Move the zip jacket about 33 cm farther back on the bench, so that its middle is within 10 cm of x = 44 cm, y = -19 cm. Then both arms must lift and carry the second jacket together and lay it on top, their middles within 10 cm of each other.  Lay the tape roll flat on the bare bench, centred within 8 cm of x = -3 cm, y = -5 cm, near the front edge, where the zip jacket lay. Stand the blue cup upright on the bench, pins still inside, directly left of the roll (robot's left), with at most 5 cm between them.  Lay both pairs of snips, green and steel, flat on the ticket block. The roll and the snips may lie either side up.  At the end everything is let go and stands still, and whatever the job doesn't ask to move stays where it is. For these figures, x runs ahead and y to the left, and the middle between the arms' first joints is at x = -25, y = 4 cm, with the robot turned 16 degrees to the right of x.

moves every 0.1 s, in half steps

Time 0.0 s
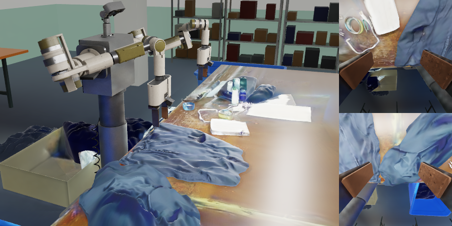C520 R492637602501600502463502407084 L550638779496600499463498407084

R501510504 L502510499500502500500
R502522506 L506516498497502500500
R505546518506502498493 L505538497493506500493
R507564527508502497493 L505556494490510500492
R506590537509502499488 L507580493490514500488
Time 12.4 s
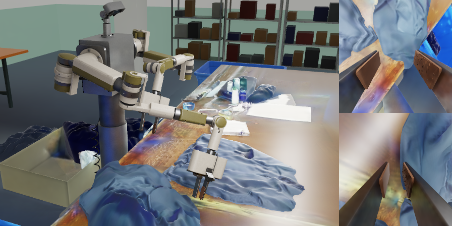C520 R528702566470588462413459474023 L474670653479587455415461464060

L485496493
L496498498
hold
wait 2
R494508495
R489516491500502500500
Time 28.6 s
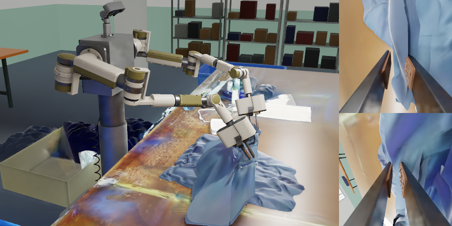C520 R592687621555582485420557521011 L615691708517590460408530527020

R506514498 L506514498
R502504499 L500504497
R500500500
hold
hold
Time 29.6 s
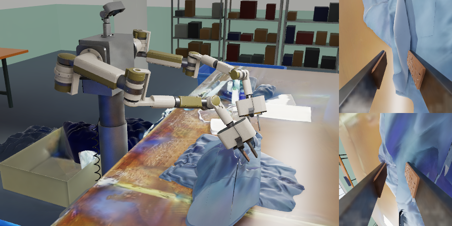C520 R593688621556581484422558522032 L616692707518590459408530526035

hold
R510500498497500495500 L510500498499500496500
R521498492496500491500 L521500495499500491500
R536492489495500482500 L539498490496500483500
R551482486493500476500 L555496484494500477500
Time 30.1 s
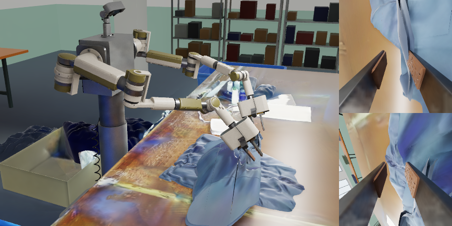C520 R600685619565574481429567519032 L623691705526586457411539525035

R529454492495500486500 L557492484493500473500
R502424499 L555486484492500471500
R478418489500502500500 L530456491496502483500
R457428474503504500500 L512428499
R427466448506508505500 L498420518498494501500
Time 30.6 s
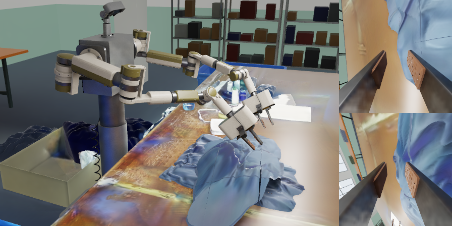C520 R597671617566572480431569520032 L631683702538580454419553524035

R406498429507512510500 L486428539500490503500
R398514420508512511500 L478464581501478509500
R397518423509512509500 L476494609501468516500
R396520421509514509500 L474512623503466518500
R395520422508514511500 L472516624501464516500
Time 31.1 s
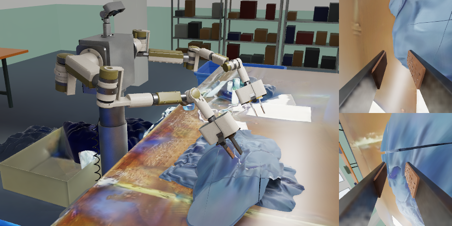C520 R568673597556580479428560534032 L624676726539585465409542502035

R395520422508514511506 L472518624501464516500
R395518422509512509506 L471518623501466516500
R393518421509512509500 L471518623501466516500
R393520421508514511500 L469518624503464518500
R393520423508514511500 L469518624503464518500
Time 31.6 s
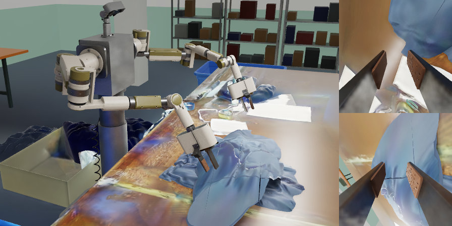C520 R541678577546587480427550547037 L616680759534592479408528472035

R394520425507514510500 L471518623501464516500
R395520422507514510500 L471518623501464516500
R393520423510514510500 L470518621501466516500
R392518422510514510505 L469518624501464516500
R393518423507514510505 L469518624503464518500
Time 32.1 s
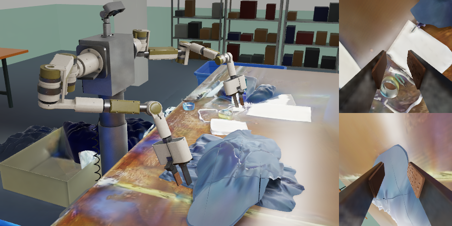C520 R513684558535592482429539559041 L608685791524596491419515443035

R394520425507514510500 L468518622501464519500
R394520425508512511500 L470518621500464517500
R393518423508514511500 L469518624501464516500
R393518423509514509500 L469518624503464518500
R393520423509514509500 L469518619501464516500
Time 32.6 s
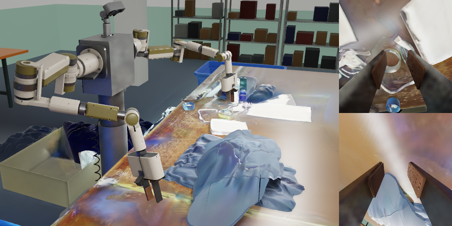C520 R488688541525596485432528568042 L600690819511599497438505422035

R391520425508514511500 L471516615501466516500
R392520426508514511505 L474514599502472513500
R394518425509514509505 L480512580501476512500
R394518425507514510500 L486508554500484507500
R392520426508514511500 L492504535501490504500
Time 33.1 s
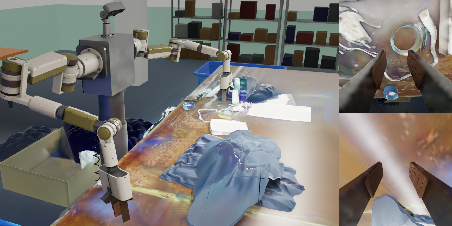C520 R458694520513599491440515578047 L594693843500600500459500409035

R394520428510514510500 L496502515
R394520428509514509500 L500502503
R396520428507514510500
R398518430508514511500
R417514444507510510505
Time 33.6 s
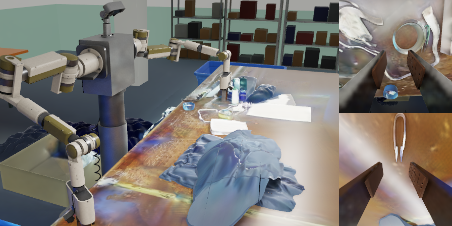C520 R430699501503600498449504586048 L594693845499600500460500408035

R434512454505508507505
R457510469503506505500
R468506478
R486504490
R495502496
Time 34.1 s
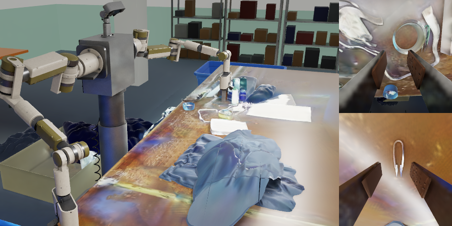C520 R421701495500600500452500588051 L594693845499600500460500408035

hold
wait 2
R501510502 L504508499
R500518503 L508518501
R499540508501498502500 L517538500
R495558511500496500500 L526554499
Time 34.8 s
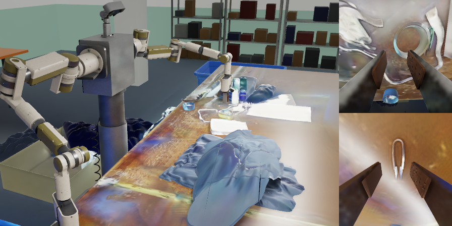C520 R421707496500600500451500587051 L597699845499600500461500408035

R495560511500496500500 L525560497
R494554509501496502500 L522562497
R497542507 L510558498
R498532504 L502554499
R498522501 L498540501
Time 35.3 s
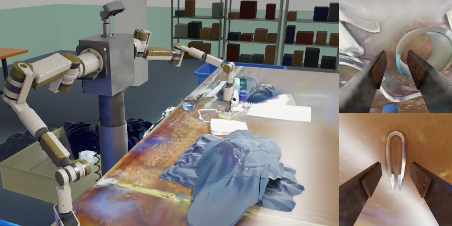C520 R421718497500600500449500586051 L601713844499600500461500408035

R500516500 L497528500
R500508500500500500460 L500514500500500500465
R500504500500500500460 L500504500500500500465
R500500500500500500469 L500500500500500500486
R500500500500500500470 L500500500500500500493
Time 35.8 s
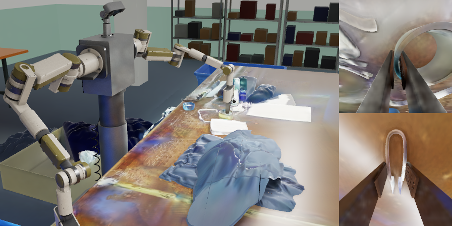C520 R421719497500600500449500586031 L601716844499600500461500408008

R500500500500500500470 L500500500500500500493
R500500500500500500470 L500500500500500500493
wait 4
R500488500
R500476500
R500452503
R502426499
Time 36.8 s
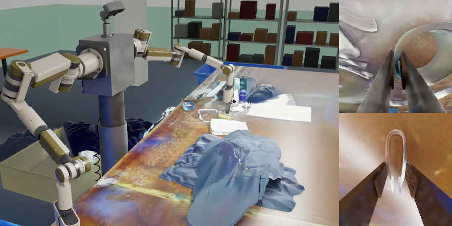C520 R420713498499600501448499586031 L601716844499600500461500408008

R517408517499496498490
R534402538499492498490
R556438570499484498490
R574476592499476498490
R578496604502474499490
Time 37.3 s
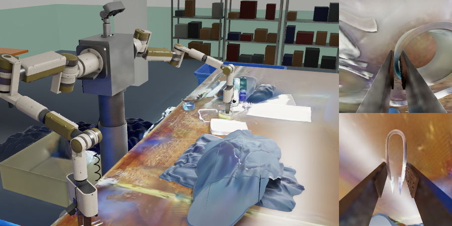C520 R433698514499600500437499578031 L601716844499600500461500408008

R575498604502476499490
R576500605500476500490
R576500605500476500490
R577500607500474500490
R576498605499474498490
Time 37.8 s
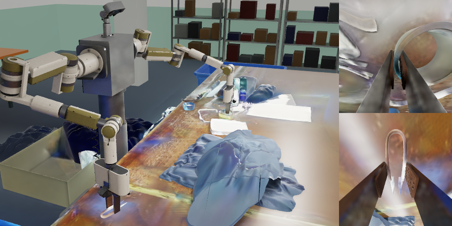C520 R450698539499600500423499564031 L601716844499600500461500408008

R577498607499476498490
R577500607500476500490
R579500606500474500490
R577500607500474500490
R575500611502474499490
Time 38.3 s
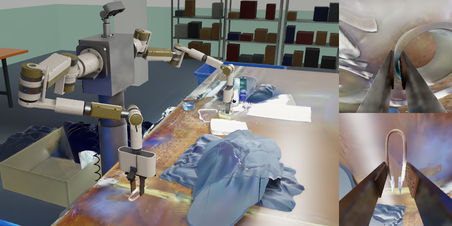C520 R470698567499600500411500545031 L601716844499600500461500408008

R572500613502474499490
R567500614500476500490
R566500615500476500490
R560498621500474500490
R554498623500474500490
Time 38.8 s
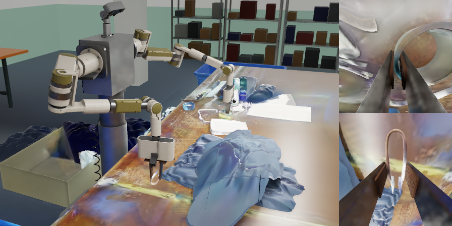C520 R488697600499600500402499522031 L601716844499600500461500408008

R545500624500474500490
R538500627500474500490
R530500630502474499490
R524500632502474499490
R518500631500476500490
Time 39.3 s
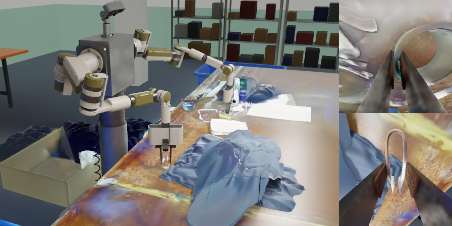C520 R497697633500600500400500499031 L601716844499600500461500408008

R515500633500476500490
R511498634500474500490
R506498635500474500490
R502500635500476500490
R501500634502476499490
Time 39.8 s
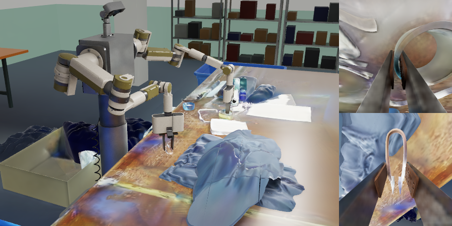C520 R499697667500600500403500477031 L601716844499600500461500408008

R501500634502474499490
R501500634500474500490
R500498636500474500490
R498498638501474502490
R497500636501476502490
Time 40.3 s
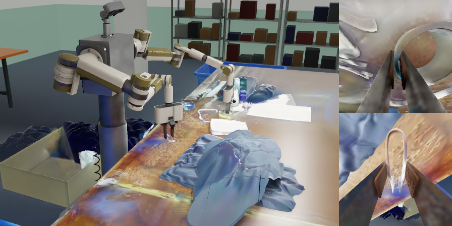C520 R500697701500600500410500456030 L601716844499600500461500408008

R499500635500476500490
R499506625500476500490
R498514616502476499490
R495544577500486500490
R495568542
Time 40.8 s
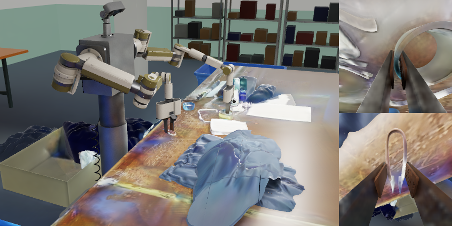C520 R500703727501600500420501441030 L601716844499600500461500408008

R495572518
R495568503
R496548501
R496530501
R498518501
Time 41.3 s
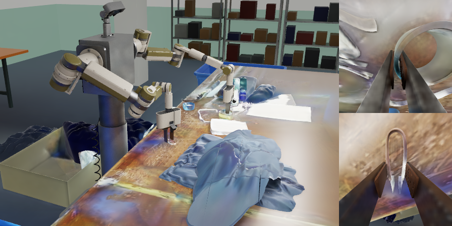C520 R500716728500600499419500441030 L601716844499600500461500408008

R500516500
R500508500
hold
hold
hold
L500490500
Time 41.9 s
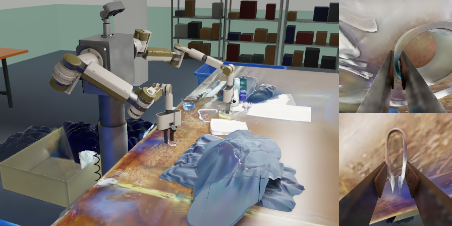C520 R500717728500600499419500441030 L601716844499600500461500408008

L498478501
R500500500500500500514 L499450498
R500500500500500500514 L501426502
R500488500500500500509 L494406485
R500478500 L483392468
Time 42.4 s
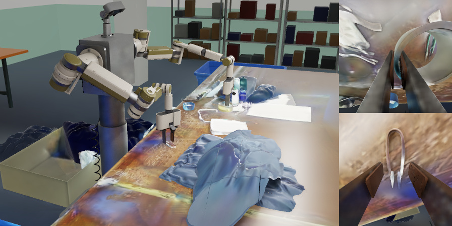C520 R499716729500600500420499441045 L598699842498600500461500408008

R500450500 L460426433499506498493
R500428500 L440466407499508498493
R506406477 L430490396500510500493
R506392457 L430498396500510500493
R508414417 L427500392500510500493
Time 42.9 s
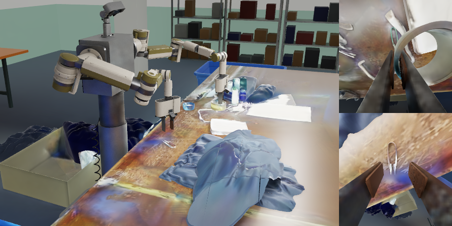C520 R498695723499600500420500440045 L582691817499600500455499411008

R506442386 L427498392500508500493
R506458372 L430500393500508500493
R506462372 L430500393500510500493
R503464371 L429500391500510500493
R503462371 L426500391500510500493
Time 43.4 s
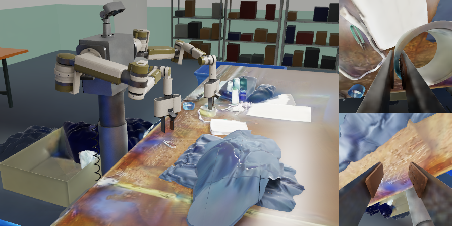C520 R498685694499600500420499440045 L565691792499600500450500413008

R503462371 L425500389500510500493
R503462371 L428500389500510500493
R503462371 L426500391498510501493
R503462371 L426500391498510501493
R501462372 L423500393500510500493
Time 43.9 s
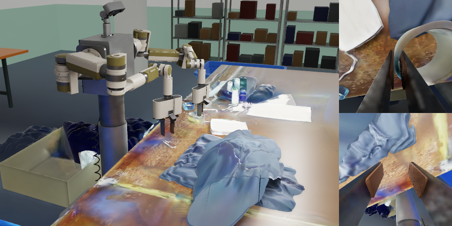C520 R498675658499600500420499440045 L544691762499600500443500418008

R501464372 L420500395500510500493
R490462378 L415500399500510500493
R478460381 L411500401500510500493
R471466403 L408500403500510500493
R466472424 L405500405500510500493
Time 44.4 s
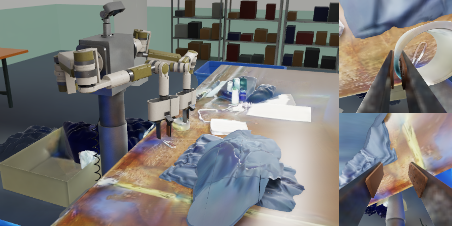C520 R494666630500600500420499440045 L522691736499600501437500422008

R475480449 L403500409500510500493
R484488467 L400500409498510501493
R492496486 L399500412498510501493
R498498497 L399500412500510500493
L415520427500508500493
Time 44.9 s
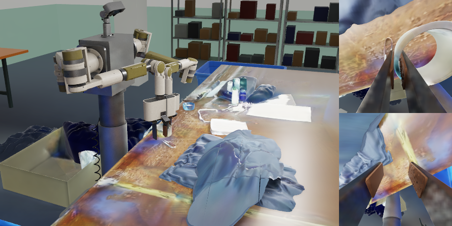C520 R491663624500600500419500441045 L497692714500600501432500427008

L432538440500506500493
L460562467
L477576484
L491576497
L494568502
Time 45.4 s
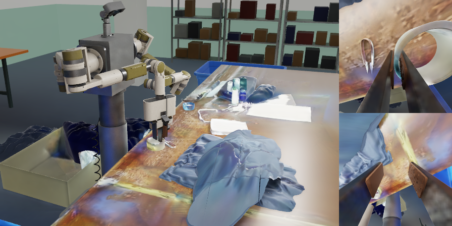C520 R491663624500600500419500441045 L490706707500600501431500428008

L497546502
L497528502
L497518500
L498516501
L500508500
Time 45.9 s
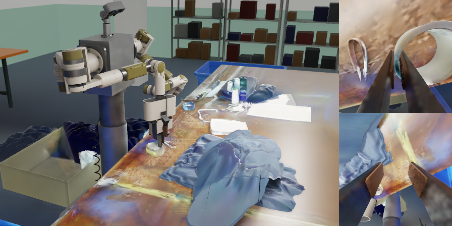C520 R491663624500600500419500441045 L489714708499600501431500428008

hold
hold
hold
L500500500500500500519
L500500500500500500519
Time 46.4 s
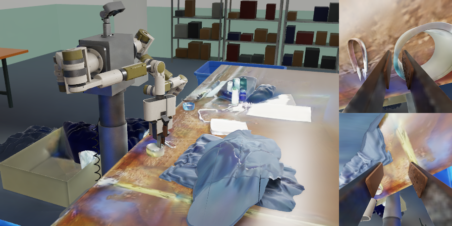C520 R491663624500600500419500441045 L489715708499600501431500428022

L500500500500500500508
hold
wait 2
L500490500
L500478500
L502454503
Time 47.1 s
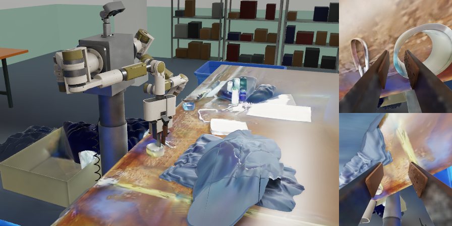C520 R491663624500600500419500441045 L489711708499600501431500428026

L506434508
L524444544499512498514
L540462582499522498514
L543482587500518500513
L538492576500516500509
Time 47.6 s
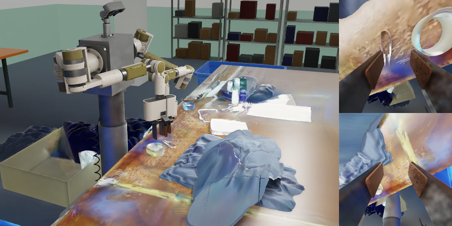C520 R491663624500600500419500441045 L496701723499600500422500438047

L525496553500510500506
L516498533500504500500
L506500513
L502500503
hold
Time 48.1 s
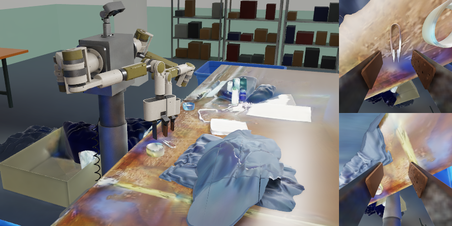C520 R491663624500600500419500441045 L499701729499600500420500441051

hold
L502510499
L502520499500498500500
L504540499500494500500
L508558497500490500500
L503560498501492502500
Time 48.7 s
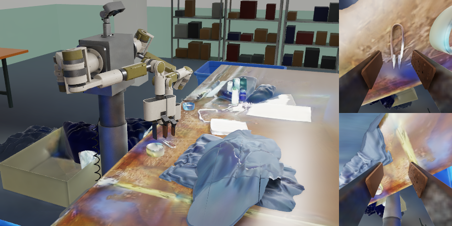C520 R491663624500600500419500441045 L500710728499600500422500437051

L502554499501494502500
L500540500
L498532501
L498522501
L498516501
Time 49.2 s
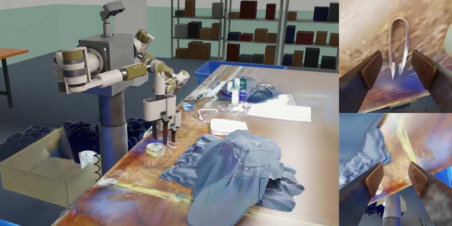C520 R491663624500600500419500441045 L500718728499600501424500435051

L499508498500500500460
L500502500500500500460
L500500500500500500469
L500500500500500500470
L500500500500500500470
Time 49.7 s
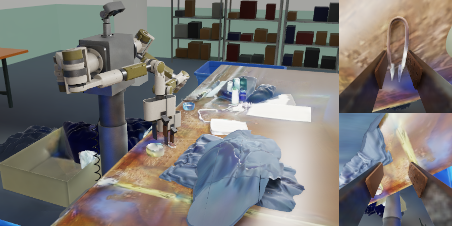C520 R491663624500600500419500441045 L500719728499600501424500435031

L500500500500500500470
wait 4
L500488500
L500476500
L502450499
L502426499
L524408503499496498490
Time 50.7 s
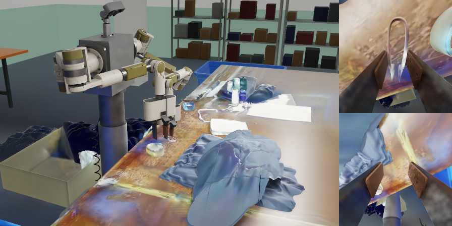C520 R491663624500600500419500441045 L500707728498600501424499435031

L543400506499492498490
L563440507499482498490
L573482507500470497490
L593498535502470499490
L609498558500476500490
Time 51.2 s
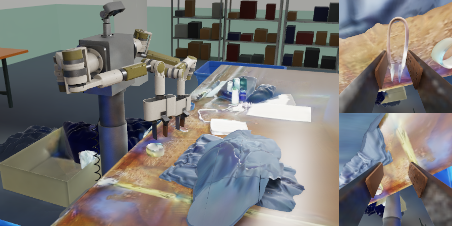C520 R491663624500600500419500441045 L519697733499600500438499422031

L618498571500474500490
L615500571500474500490
L615500571500474500490
L612500570502474499490
L612498570502474499490
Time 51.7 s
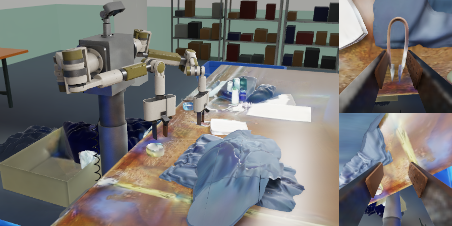C520 R491663624500600500419500441045 L549698751499600501457500410031

L614498569500474500490
L614500569500474500490
L612500570500474500490
L611500569500474500490
L611498569500474500490
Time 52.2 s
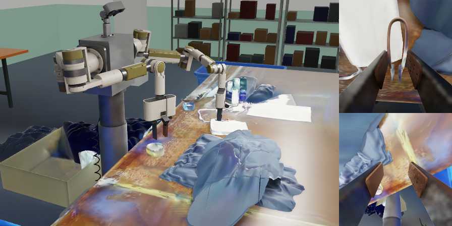C520 R491663624500600500419500441045 L578698768498600500479500402031

L596510557500478500490
L580524549500482500490
L543546526500490500490
L513560508
L498546501
